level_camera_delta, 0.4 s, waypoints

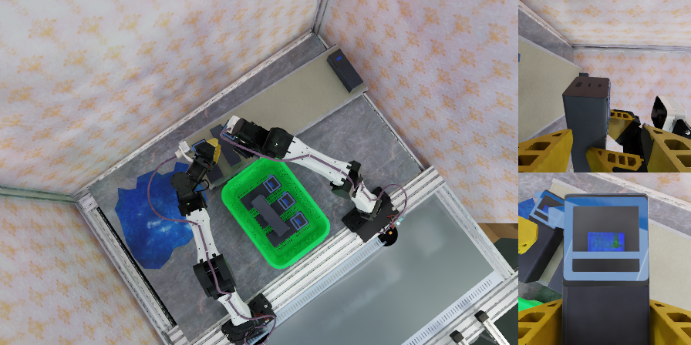R -48 1216 270, -39 88 25, 55 0 84, 55. L -143 1202 251, 54 5 84, 1 -100 5, 53. Camera 1424, 0 99 13, 100 0 0

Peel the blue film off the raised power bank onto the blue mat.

R500500500500500500458 L507500509500500500499
